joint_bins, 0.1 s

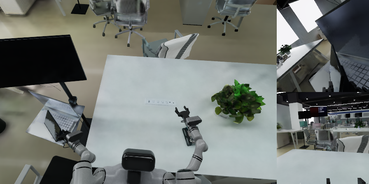R joints 10 116 -56 -86 -109 -51 122, 519 -316 232, 93 27 -26, 27 -96 -3, 64. L joints 22 -111 111 117 54 -72 -50, 280 532 205, 52 81 -28, 62 -58 -53, 41. Camera -88 -4 1321, 56 1 -83, 6 -100 3

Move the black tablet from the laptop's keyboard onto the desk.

128 128 128 128 128 128 128 255 127 129 127 125 127 130 126 144
